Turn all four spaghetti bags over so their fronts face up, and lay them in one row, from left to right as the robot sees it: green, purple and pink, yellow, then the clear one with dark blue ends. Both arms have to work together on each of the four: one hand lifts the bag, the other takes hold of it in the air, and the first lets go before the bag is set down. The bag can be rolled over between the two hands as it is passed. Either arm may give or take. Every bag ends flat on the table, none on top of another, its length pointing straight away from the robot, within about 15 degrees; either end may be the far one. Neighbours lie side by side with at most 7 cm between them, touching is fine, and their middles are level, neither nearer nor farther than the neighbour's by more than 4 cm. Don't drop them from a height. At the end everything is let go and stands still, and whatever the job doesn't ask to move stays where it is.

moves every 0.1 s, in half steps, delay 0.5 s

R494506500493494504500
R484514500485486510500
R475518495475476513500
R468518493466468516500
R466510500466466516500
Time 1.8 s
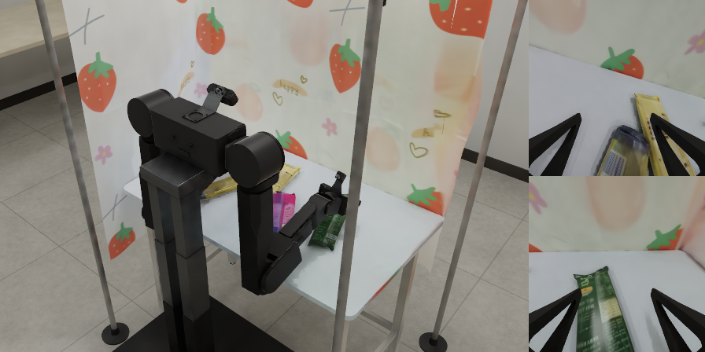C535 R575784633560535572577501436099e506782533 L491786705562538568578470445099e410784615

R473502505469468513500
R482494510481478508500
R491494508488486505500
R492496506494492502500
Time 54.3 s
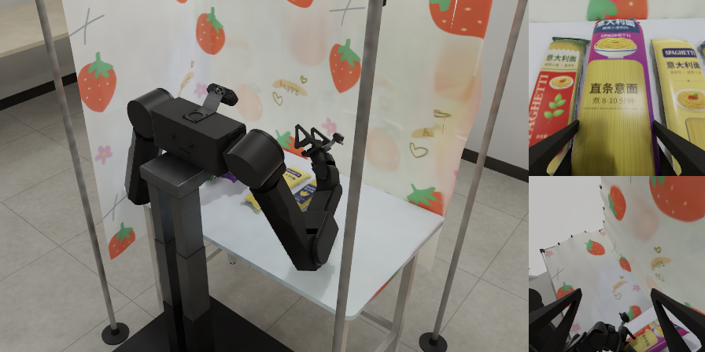C535 R537728658462444574557549566099e541773552 L486795691542575550576501435077e392774650

L504514483494498500522
L503516485
L501518483494500502500
L501518483494500502500
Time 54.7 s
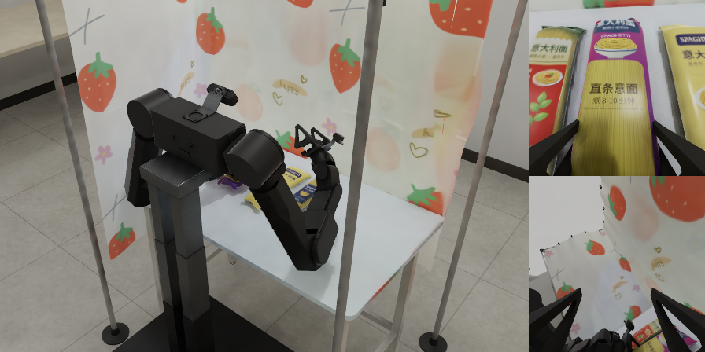C535 R537728658462444574557549566099e541773552 L485802691541576551576502435077e393775648

L501516489
L499500493
L499482496
L502446496500500497500
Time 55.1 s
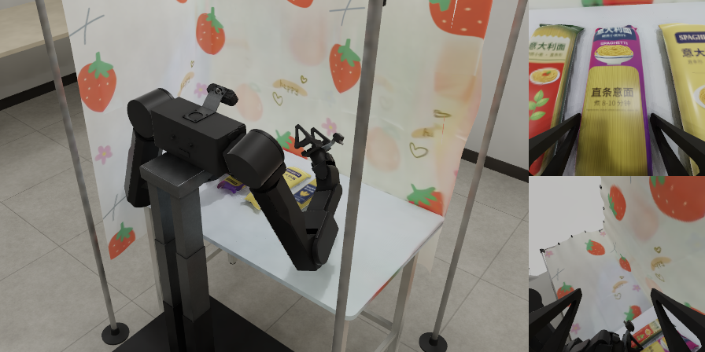C535 R537728658462444574557549566099e541773552 L486802691542575551576502435099e393775647

L502412499506500495500e504498507
L502390499515502487500e498498504
L498384501520500480500
L496416493516502484500
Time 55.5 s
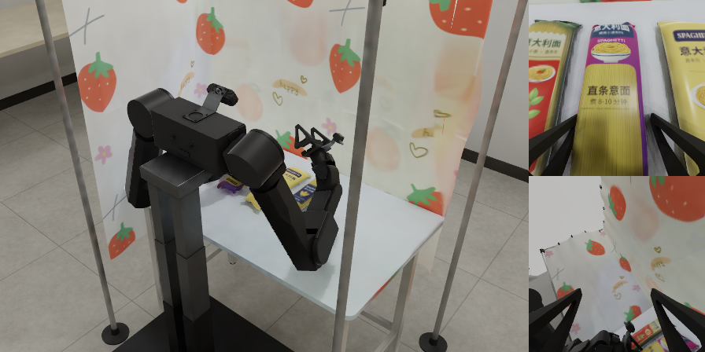C535 R537728658462444574557549566099e541773552 L486802689541578548576500435099e393775647

L493446495511502491500
L491476502506500498500
L493488504
L493498504
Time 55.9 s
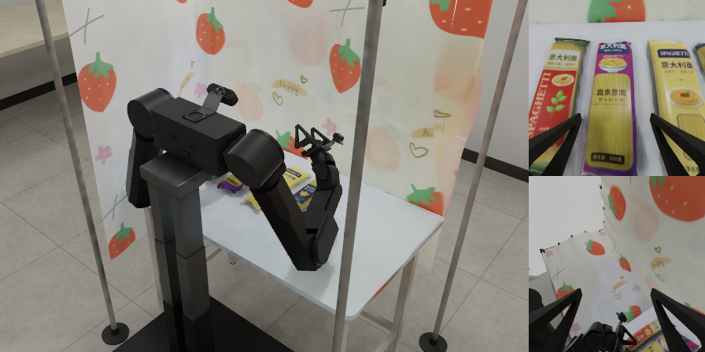C535 R537728658462444574557549566099e541773552 L486786688545572553576501435099e393775647

L494498505
L494498505
L494498505
L494498505
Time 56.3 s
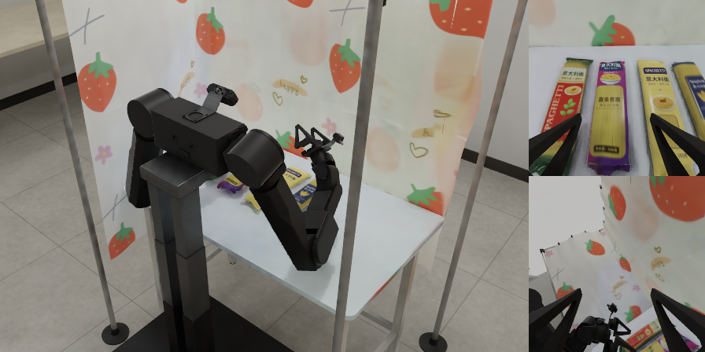C535 R537728658462444574557549566099e541773552 L486779687549567555575499434099e393775647

L494498505
L494498505
L495500504
hold
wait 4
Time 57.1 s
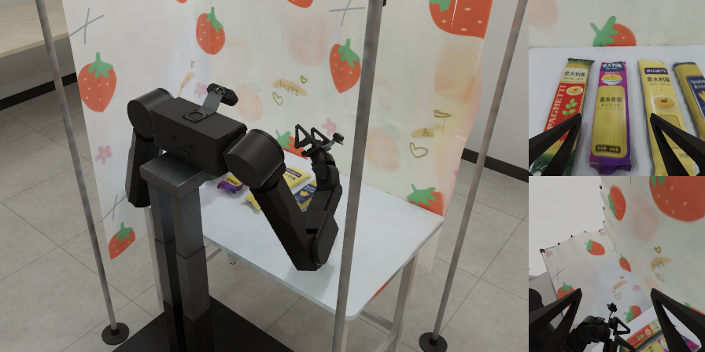C535 R537728658462444574557549566099e541773552 L486778687549567556576500435099e393775648

hold
hold
hold
hold
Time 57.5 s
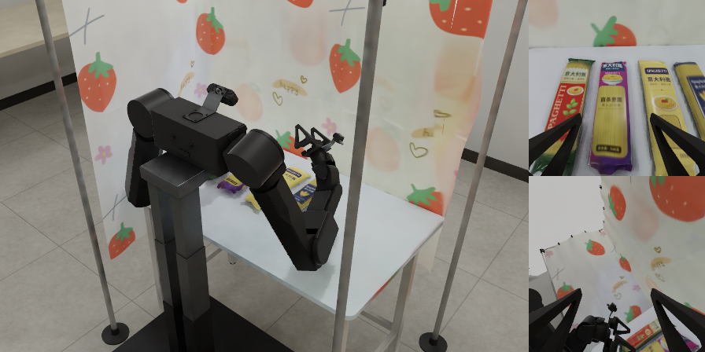C535 R537728658462444574557549566099e541773552 L485778687549567556576500435099e393775648

hold
hold
hold
hold
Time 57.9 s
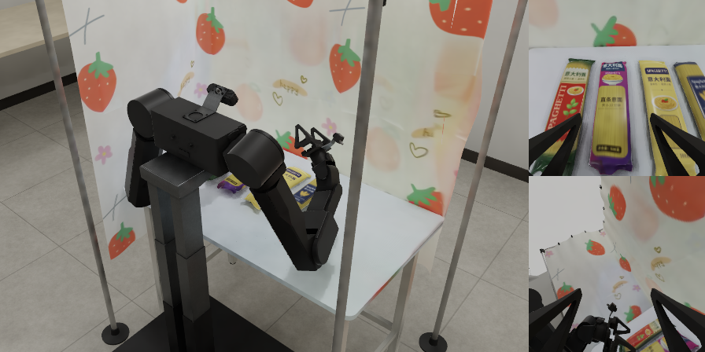C535 R537728658462444574557549566099e541773552 L485778687549567556576500435099e393775648

done
